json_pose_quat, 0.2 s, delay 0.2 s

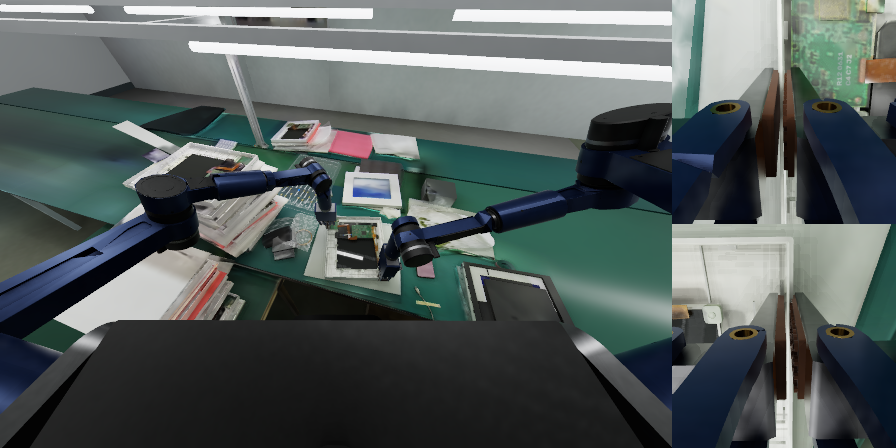R 313 -168 33, 3 -1 -100, -100 2 -3, 2. L 557 41 38, 27 -1 -96, -2 -100 1, 2. Base. Camera 21 -1 721, 63 1 -78, 0 -100 -1
{"right": {"position": [0.313, -0.168, 0.033], "rotation": [0.010, -0.699, 0.715, -0.013], "gripper": 0.002}, "left": {"position": [0.557, 0.041, 0.038], "rotation": [0.004, 0.991, -0.010, 0.135], "gripper": 0.002}, "base": [0.000, 0.000, 0.000]}

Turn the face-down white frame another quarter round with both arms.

{"right": {"position": [0.313, -0.171, 0.050], "rotation": [0.007, -0.709, 0.705, -0.012], "gripper": 0.000}, "left": {"position": [0.551, 0.043, 0.054], "rotation": [0.001, 0.991, 0.006, 0.134], "gripper": 0.000}}
